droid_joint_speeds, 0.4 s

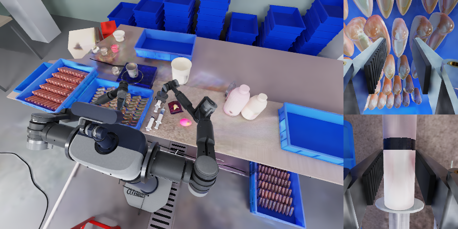R joints -22 95 21 -47 59 69 50, 607 23 27, 24 28 -93, -2 -96 -30, 31. L joints -126 -89 148 -108 -35 143 15, 395 287 95, -8 33 -94, -100 -5 7, 29. Camera -135 -289 1122, 50 13 -85, 26 -96 1

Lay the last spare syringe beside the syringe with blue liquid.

[-0.03, 0.01, 0.00, 0.04, -0.01, -0.03, -0.01, 0.31, 0.00, 0.00, 0.00, 0.00, 0.00, 0.00, 0.00, 0.61]
